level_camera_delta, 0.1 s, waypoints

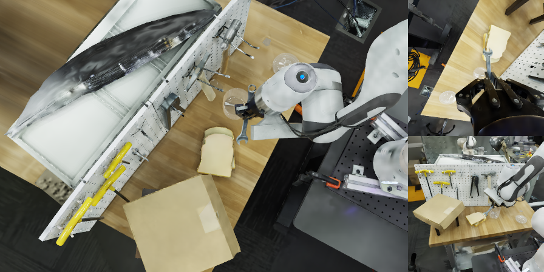R 129 1245 258, -25 97 -6, -96 -26 -8, 14. Camera 1410, 0 99 16, 100 0 0

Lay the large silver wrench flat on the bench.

R550540520478514497487
